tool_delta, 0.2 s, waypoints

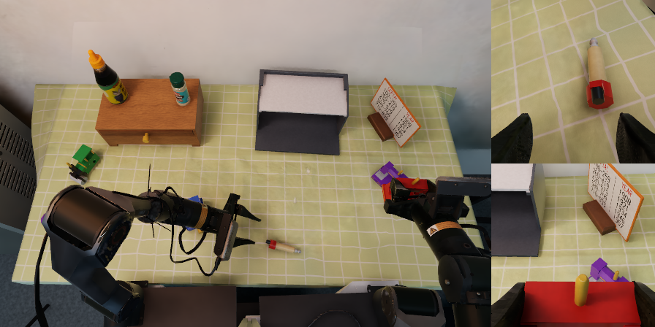R 323 620 225, 4 58 82, 100 1 -6, 58. L 6 796 175, 83 55 -10, -27 25 -93, 48. Camera 861, -1 91 40, 100 1 0

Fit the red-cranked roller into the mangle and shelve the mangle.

R500500500500500500459 L494511503497500495501
